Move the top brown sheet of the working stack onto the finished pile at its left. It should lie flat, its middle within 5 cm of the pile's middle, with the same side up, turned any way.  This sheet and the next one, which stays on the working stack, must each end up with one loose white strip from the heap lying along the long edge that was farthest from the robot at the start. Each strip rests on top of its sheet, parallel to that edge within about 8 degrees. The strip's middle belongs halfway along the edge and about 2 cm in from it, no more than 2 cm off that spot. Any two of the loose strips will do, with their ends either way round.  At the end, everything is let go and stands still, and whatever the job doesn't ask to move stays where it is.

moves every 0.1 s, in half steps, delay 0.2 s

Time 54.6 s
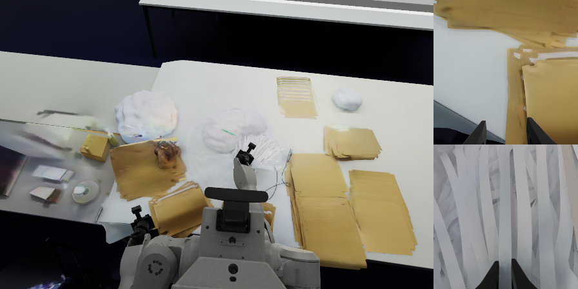C556 R555839458529572563583514446010e553807316 L410827352483572568593490534032e426779207

R501484508
R499458510506492498500
R499434514512486495500
R482434495514472495500e532516474
R474448476514462493500e551522456
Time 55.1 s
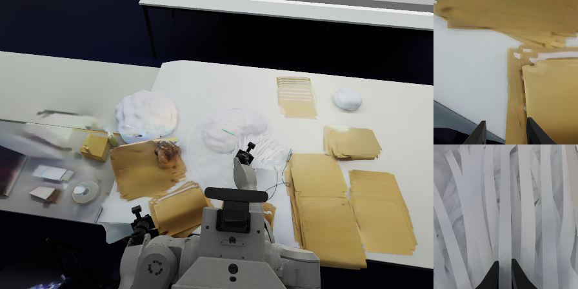C556 R551834458526571566586514452010e556808314 L410827352483572568593490534032e426779207

R464474453510458493500
R458494443506456494500
R458492443506458496500
R456486447508458495500
R454482451508456495500e603498480
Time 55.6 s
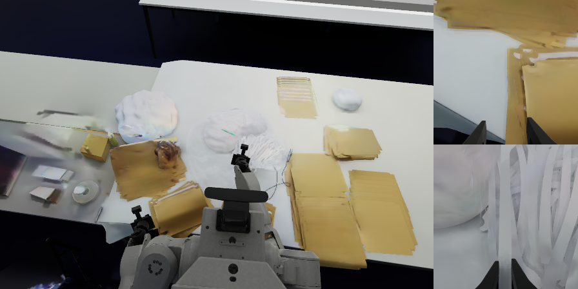C556 R538830447499566575598514489010e569812305 L410827352483572568593490534032e426779207

R454482451508456493500e610488494
R456482453508454493500
R457478455510454493500
R457478459510456495500
R453478459510456495500e593462533
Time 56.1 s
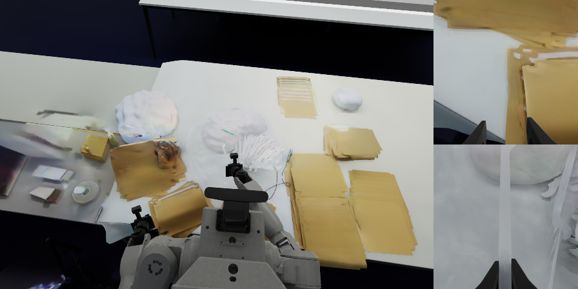C556 R521830431469564570594513531010e591810301 L410827352483572568593490534032e426779207

R453480463510456495500e588456544
R456476471510456495500
R458476481512458497500
R448478478510456499500
R444486476508456497500
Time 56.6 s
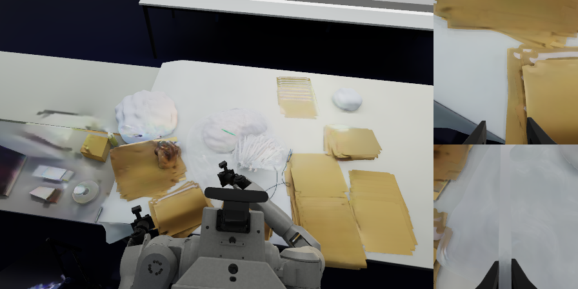C556 R505830417444563554574510566010e607803308 L410827352483572568593490534032e426779207

R446488480510456497500e525456568
R447488488510456499500e515456571
R447488494510456499500
R446490500510456499500
R435490495508454501500
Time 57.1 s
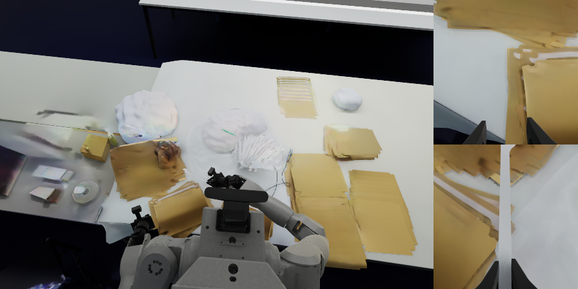C556 R491833406428562529544509590010e612795320 L410827352483572568593490534032e426779207

R427490493508454503500
R425492494508456503500
R429494493506456502500
R429494491506456502500
R429494493508460503500
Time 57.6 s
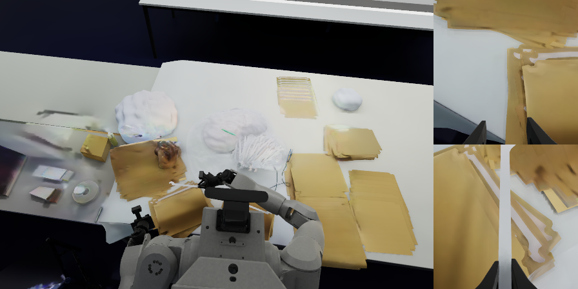C556 R475837399421562496501508600010e603788336 L410827352483572568593490534032e426779207

R429494493508462503500e423488544
R431500489506464504500
R429504485504464502500
R443514486504472502500
R456518497506480502500
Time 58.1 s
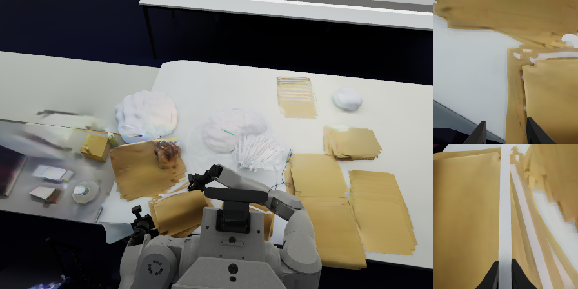C556 R461841394426561471468506595010e587785346 L410827352483572568593490534032e426779207

R474522502504490502500
R492528507
R499524508
R498524504
R496514502
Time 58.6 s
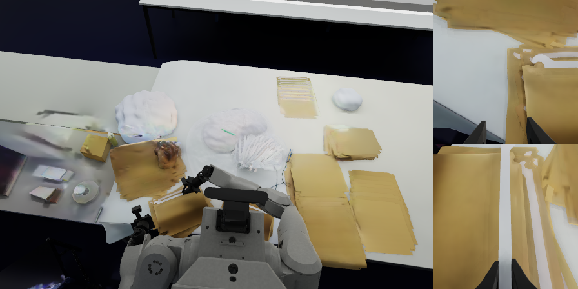C556 R456848394428561466461505592010e577785348 L410827352483572568593490534032e426779207

R492504501
R490494503
R492492505
R494492504
R496492504
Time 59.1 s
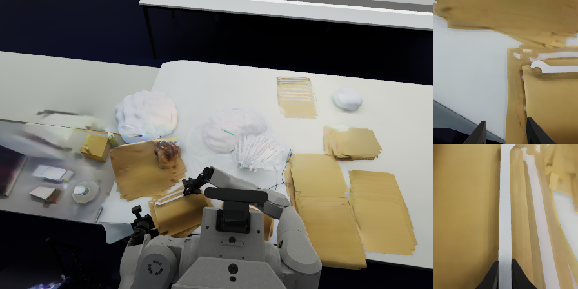C556 R455851394428561466461505592010e576786348 L410827352483572568593490534032e426779207

R496490504
R496492502
R496494502
R498496502
R498496502
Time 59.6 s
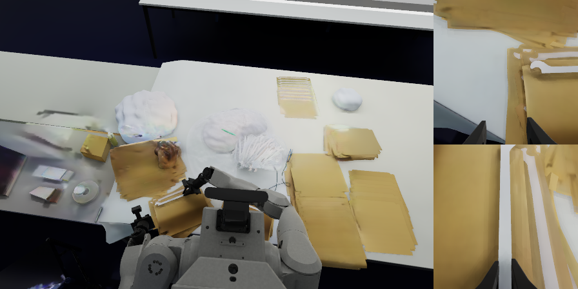C556 R455851394428561466460504592010e576786348 L410827352483572568593490534032e426779207

hold
hold
hold
R500500500500500500521
R500498500500500500521
R500486500500500500514
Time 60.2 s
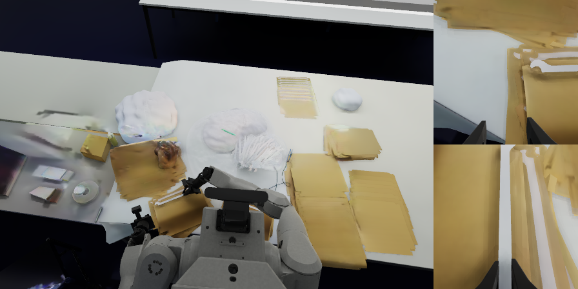C556 R455851394428561466460504592016e576786348 L410827352483572568593490534032e426779207

R500474500
R525450512500504500500
R552432526502510500500
R592428547504520500500
R617436557504526500500
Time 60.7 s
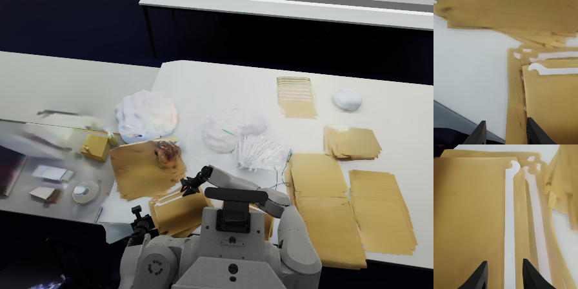C556 R455841393427560467461503592029e582784348 L410827352483572568593490534032e426779207

R624442555502526498500
R622444551502526498500
R591458535502518498500e572496471
R564472523500512500500e546502474
R526494502498506500500
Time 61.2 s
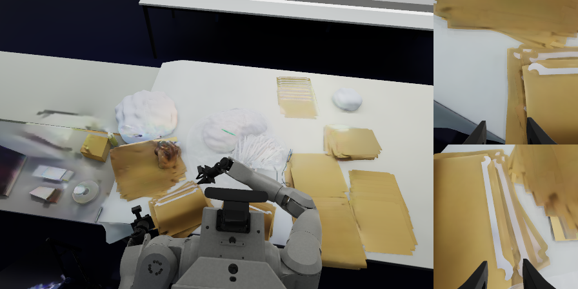C556 R481824408422561485481499598029e603780346 L410827352483572568593490534032e426779207

R507510483
R501510490
R502504498
R502504498
hold
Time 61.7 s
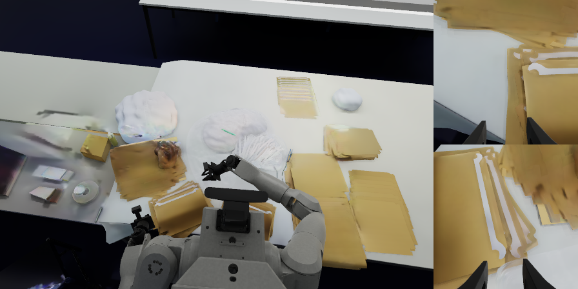C556 R484823408422561487483499599029e607780343 L410827352483572568593490534032e426779207

hold
hold
hold
hold
hold
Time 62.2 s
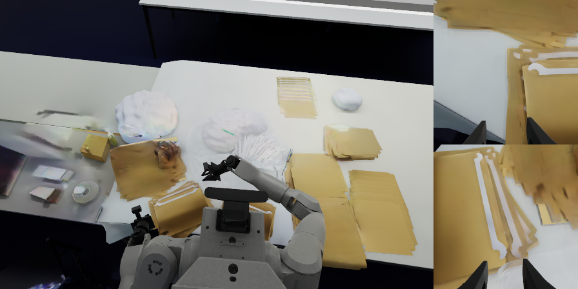C556 R484823408422561487483500599029e607780343 L410827352483572568593490534032e426779207

hold
hold
hold
hold
hold
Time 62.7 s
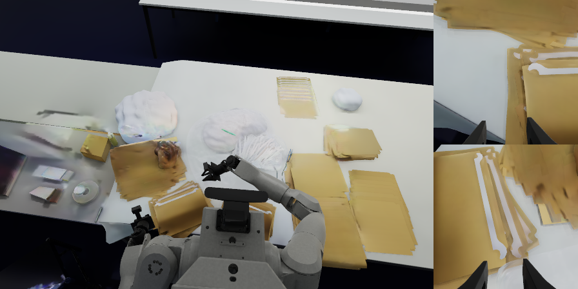C556 R484823408422561487483500599029e607780343 L410827352483572568593490534032e426779207

hold
hold
hold
hold
hold
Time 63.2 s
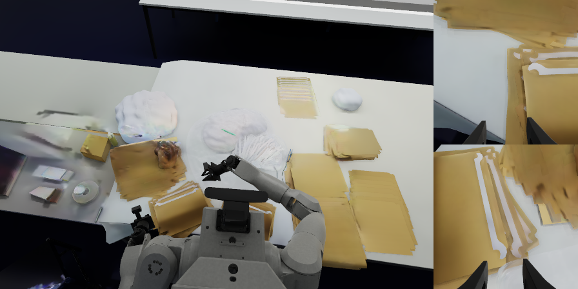C556 R484823408422561487483500599029e607780343 L410827352483572568593490534032e426779207

done
